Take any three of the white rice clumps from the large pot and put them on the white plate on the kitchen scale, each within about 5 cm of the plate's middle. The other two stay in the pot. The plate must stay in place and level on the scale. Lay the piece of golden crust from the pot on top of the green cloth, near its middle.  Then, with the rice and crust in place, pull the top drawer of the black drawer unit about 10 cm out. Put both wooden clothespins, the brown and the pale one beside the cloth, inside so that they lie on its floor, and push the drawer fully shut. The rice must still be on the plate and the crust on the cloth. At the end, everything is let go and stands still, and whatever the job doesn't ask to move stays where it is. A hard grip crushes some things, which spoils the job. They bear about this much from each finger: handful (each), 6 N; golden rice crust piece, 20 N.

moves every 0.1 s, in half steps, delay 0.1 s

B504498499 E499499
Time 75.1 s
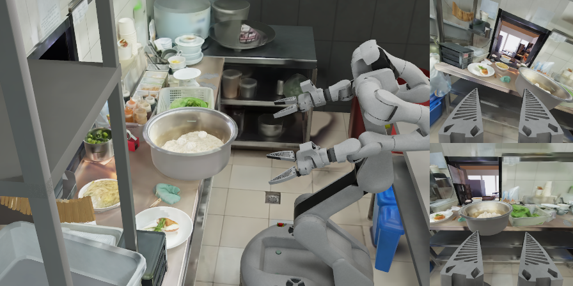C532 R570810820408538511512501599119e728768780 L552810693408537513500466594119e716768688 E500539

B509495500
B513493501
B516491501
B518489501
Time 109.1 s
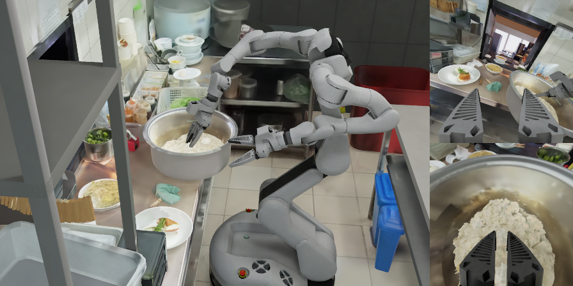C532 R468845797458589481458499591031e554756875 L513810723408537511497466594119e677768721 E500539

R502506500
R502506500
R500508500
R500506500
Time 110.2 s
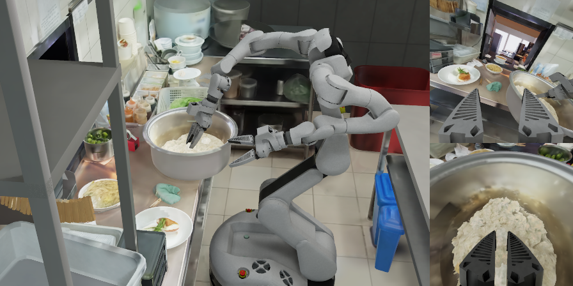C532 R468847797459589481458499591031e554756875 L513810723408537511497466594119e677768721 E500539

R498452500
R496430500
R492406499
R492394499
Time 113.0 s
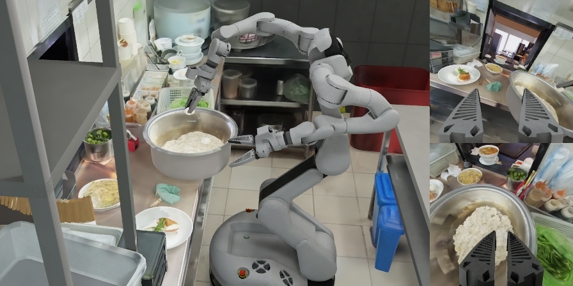C532 R466812828457589486467500595031e563738890 L513810723408537511497466594119e677768721 E500539

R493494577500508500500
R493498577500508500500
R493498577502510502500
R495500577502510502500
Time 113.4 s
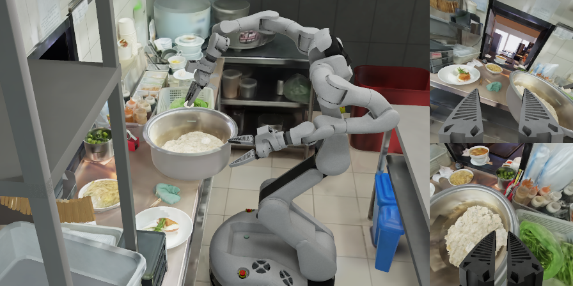C532 R465812841456589488472499596031e567738894 L513810723408537511497466594119e677768722 E500539

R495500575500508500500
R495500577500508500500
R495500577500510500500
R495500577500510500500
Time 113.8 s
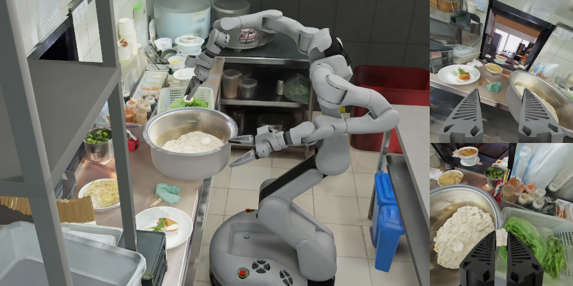C532 R464811855455589491478499597031e571738897 L513810723408537511497466594119e677768722 E500539

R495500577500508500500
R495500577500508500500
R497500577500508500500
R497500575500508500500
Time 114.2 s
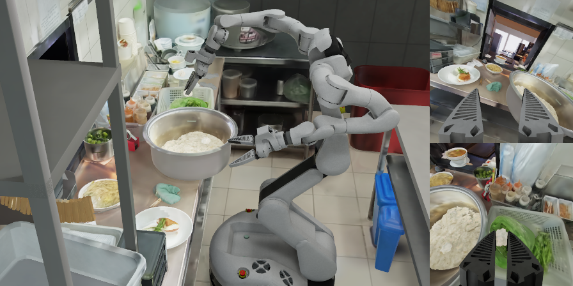C532 R462811872455589493484499599031e575738899 L513810723408537511497466594119e677768722 E500539

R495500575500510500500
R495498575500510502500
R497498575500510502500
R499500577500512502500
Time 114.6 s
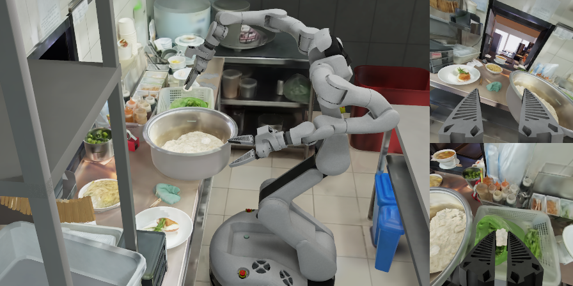C532 R461811887454588496490499600031e577737900 L513810723408537511497466594119e677768722 E500539

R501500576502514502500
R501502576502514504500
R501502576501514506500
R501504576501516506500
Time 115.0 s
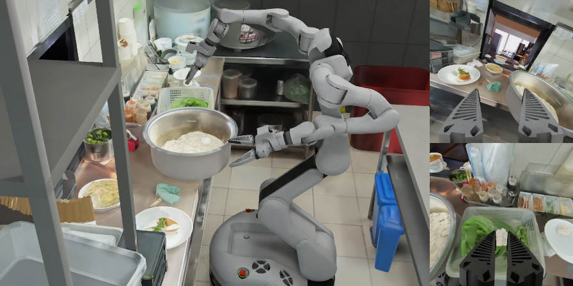C532 R461810902451587501499499600031e579738901 L513810723408537511497466594119e677768722 E500539

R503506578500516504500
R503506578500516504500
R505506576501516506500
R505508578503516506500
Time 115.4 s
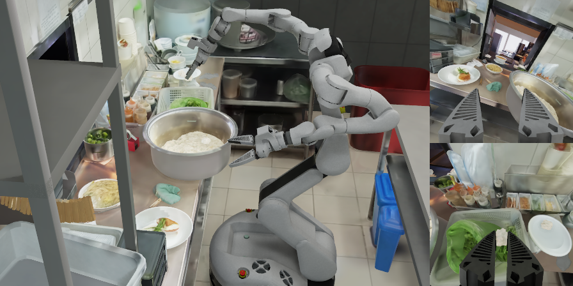C532 R462810916448585506511499599031e582738902 L513810723408537511497466594119e677768722 E500539

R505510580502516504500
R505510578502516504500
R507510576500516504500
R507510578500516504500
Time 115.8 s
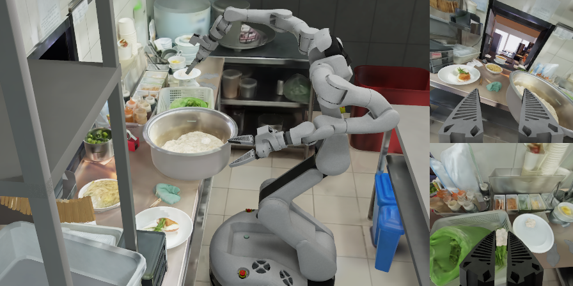C532 R462810929447584512520499598031e584739903 L513810723408537511497466594119e677768722 E500539

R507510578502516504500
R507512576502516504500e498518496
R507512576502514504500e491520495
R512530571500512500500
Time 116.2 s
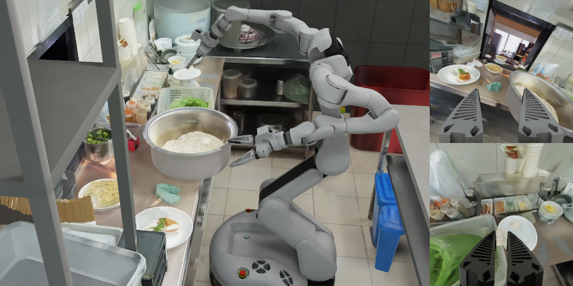C532 R462809945445581519531499595031e583741902 L513810723408537511497466594119e677768722 E500539

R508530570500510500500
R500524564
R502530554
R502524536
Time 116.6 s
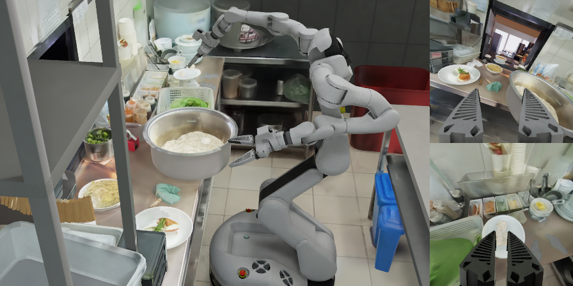C532 R464814958446581522536500593031e579743900 L513810723408537511497466594119e677768722 E500539

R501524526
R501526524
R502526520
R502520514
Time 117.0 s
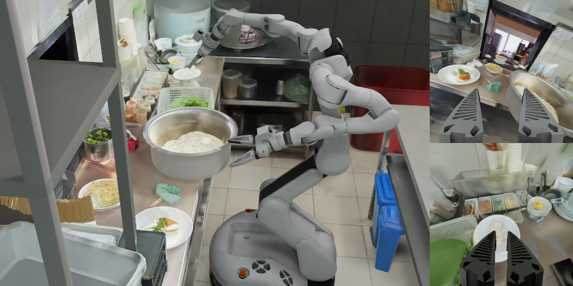C532 R464818963445581522537500593031e576744898 L513810723408537511497466594119e677768722 E500539

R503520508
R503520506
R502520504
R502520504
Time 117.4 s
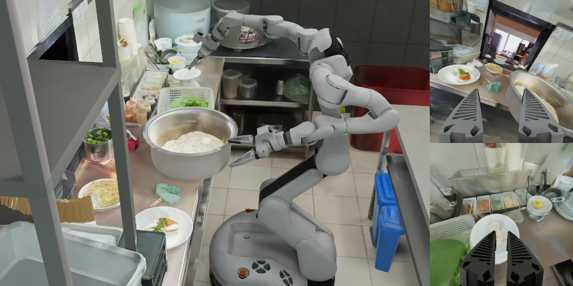C532 R464820964445581522537500593031e574745897 L513810723408537511497466594119e677768722 E500539

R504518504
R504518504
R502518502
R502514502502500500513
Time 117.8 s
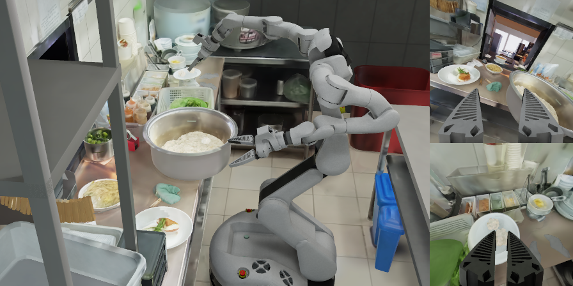C532 R464823965446581522537500593031e574746897 L513810723408537511497466594119e677768722 E500539

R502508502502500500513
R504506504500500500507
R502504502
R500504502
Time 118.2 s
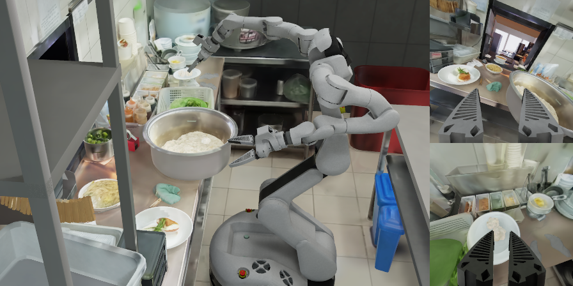C532 R464824965445581522537500593043e574747897 L513810723408537511497466594119e677768722 E500539

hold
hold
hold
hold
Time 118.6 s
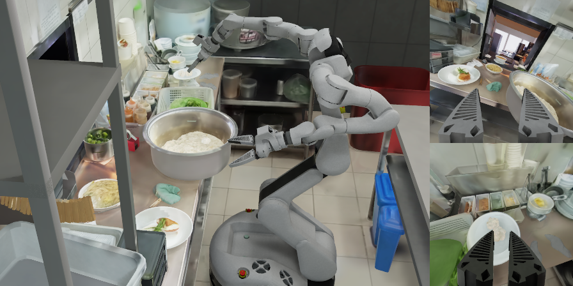C532 R464824965445581522537500593043e574747897 L513810723408537511497466594119e677768722 E500539

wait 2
R502492500
R502484498
R503470490502498500500
R502460482
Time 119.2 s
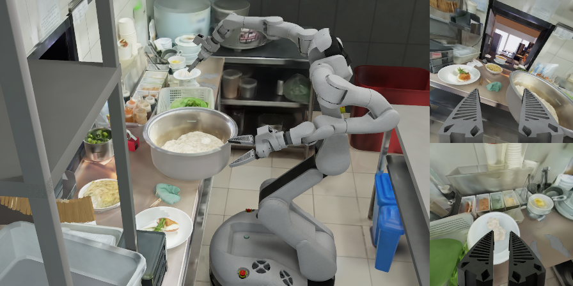C532 R464823964446581522536499593043e575746898 L513810723408537511497466594119e677768722 E500539

R500454468498494500500
R501454458498490498500
R500464446500486498500
R499474438500482498500
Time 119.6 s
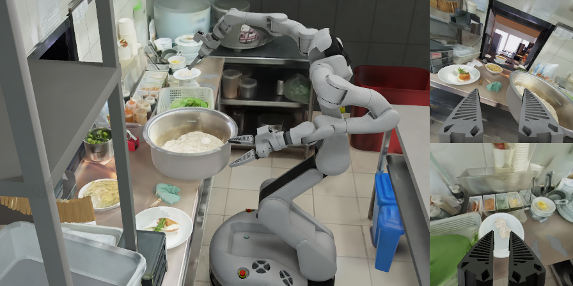C532 R465816957446582519531498595043e580743900 L513810723408537511497466594119e677768722 E500539

R500484434500480496500
R500488432500480496500
R502490427500480496500
R504494429499480494500
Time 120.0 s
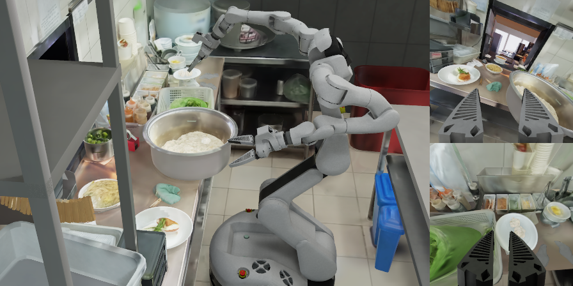C532 R464814943445583511517498599043e583741902 L513810723408537511497466594119e677768722 E500539

R504494431499480494500e500504500
R502492429499480494500e500504500
R509506426499480492500
R505500427501480494500
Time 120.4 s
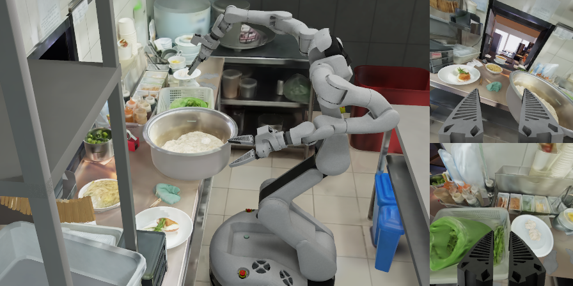C532 R464812929447585503502498600043e584741902 L513810723408537511497466594119e677768722 E500539

R502494427502480496500
R504494429500480496500
R504494431499480494500
R502492431499480494500
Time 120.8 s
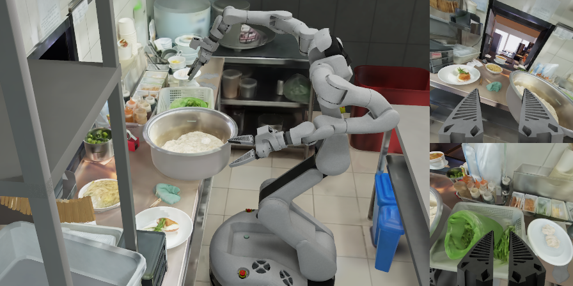C532 R464812914450587496488498599043e583741902 L513810723408537511497466594119e677768722 E500539

R499492426500478496500
R502492427502478496500
R504494429502482496500
R504492429500484496500
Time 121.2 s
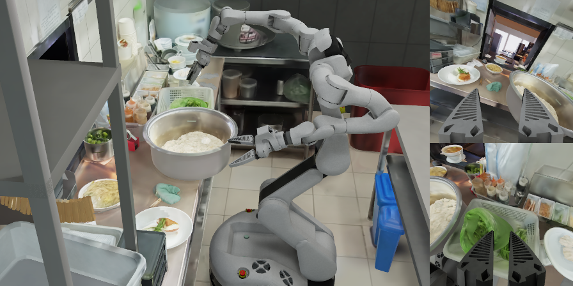C532 R464811898455588488471498596043e581740901 L513810723408537511497466594119e677768722 E500539

R510496428500486496500
R512498428500490498500
R516498430500494500500
R518498433
